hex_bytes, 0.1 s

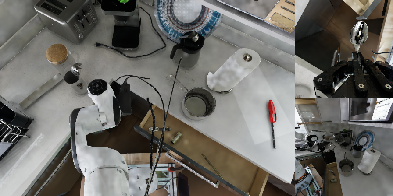R -174 920 246, 0 100 -2, 9 -2 -100, 8. Camera 1015, 0 94 34, 100 0 0

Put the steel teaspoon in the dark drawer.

96C80C7FC7F67F88B7FE8
